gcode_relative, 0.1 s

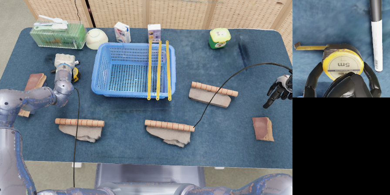R 365 -450 122, -6 57 -82, 73 -53 -42, 90, tips -37 79 129, -49 152 135, -46 76 90, -56 72 72, -63 75 50. L 558 366 28, 3 -20 -98, 99 16 0, 71, tips 27 84 125, 46 143 137, 39 78 83, 46 78 64, 56 80 46. Camera 18 2 826, 46 1 -89, 0 -100 -2

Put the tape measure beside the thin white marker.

T1 G91 G1 X0.0 Y0.0 Z0.0 A0.0 B0.0 C0.0 S96.0
T2 G91 G1 X0.2 Y0.1 Z1.1 A-0.5 B-0.4 C0.5 S96.0
T2 M100 (index) -0.1 1.1 0.0
